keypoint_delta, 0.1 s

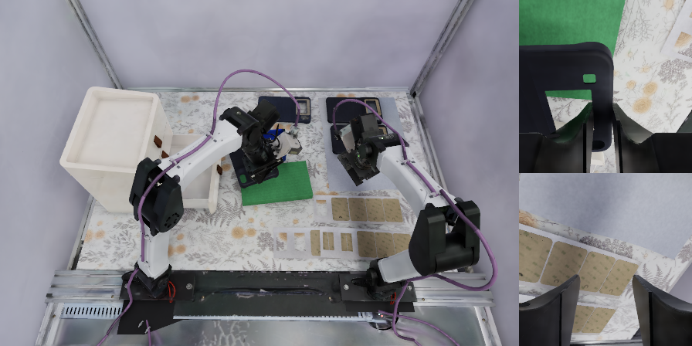R 305 833 480, 15 91 40, 85 -32 42, 54. L -8 815 465, 36 93 -1, 29 -12 -95, 18. Camera 951, -1 86 51, 100 1 0

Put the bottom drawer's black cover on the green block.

R500497492489506478506516469 L540490505501500542506494507
